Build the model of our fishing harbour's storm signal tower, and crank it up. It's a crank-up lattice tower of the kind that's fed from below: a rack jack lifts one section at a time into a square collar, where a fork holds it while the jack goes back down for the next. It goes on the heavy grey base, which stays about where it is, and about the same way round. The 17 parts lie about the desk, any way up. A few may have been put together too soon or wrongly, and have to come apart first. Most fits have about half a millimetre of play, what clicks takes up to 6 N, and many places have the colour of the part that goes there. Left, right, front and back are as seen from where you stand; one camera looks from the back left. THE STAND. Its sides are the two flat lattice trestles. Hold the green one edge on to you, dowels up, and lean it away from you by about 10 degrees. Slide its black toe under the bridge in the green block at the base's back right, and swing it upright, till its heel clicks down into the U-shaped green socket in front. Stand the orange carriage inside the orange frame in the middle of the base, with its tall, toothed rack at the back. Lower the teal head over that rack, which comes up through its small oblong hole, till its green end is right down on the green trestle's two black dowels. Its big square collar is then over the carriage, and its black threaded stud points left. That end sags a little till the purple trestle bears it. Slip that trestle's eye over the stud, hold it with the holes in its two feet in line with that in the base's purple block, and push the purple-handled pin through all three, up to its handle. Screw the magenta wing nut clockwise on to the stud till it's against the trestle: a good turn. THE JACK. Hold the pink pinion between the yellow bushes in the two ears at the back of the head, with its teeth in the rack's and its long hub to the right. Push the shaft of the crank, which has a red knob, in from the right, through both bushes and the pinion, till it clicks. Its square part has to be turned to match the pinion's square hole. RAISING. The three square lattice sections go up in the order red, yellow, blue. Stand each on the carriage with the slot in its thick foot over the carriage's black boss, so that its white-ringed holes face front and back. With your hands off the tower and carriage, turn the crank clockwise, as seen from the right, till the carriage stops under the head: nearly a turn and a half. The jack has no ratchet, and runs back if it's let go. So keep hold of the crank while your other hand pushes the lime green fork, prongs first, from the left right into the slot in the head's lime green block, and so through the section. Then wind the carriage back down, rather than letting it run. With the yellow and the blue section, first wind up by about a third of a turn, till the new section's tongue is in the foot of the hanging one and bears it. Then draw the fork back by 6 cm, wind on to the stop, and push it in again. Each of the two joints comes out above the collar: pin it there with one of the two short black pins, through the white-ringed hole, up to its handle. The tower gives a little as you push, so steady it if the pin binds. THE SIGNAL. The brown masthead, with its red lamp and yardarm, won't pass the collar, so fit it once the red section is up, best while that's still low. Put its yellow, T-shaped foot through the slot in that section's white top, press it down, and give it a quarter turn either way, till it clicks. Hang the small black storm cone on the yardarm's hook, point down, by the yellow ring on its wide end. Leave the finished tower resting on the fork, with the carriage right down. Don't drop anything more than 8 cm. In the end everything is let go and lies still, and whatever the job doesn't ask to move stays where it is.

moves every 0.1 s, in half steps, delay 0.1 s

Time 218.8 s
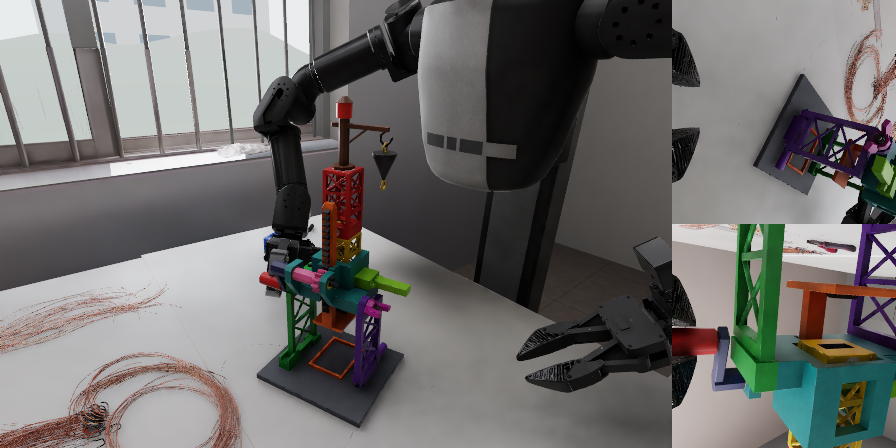C522 R476583387500478403514403522021e477524495 L569602360416553513503481598030e656495336

R473500454 L637520489502472456500
R472490456 L638516491502474456500
R474478459 L638508491503476455500e473436487
R477468464 L640506490502476453500e467440486
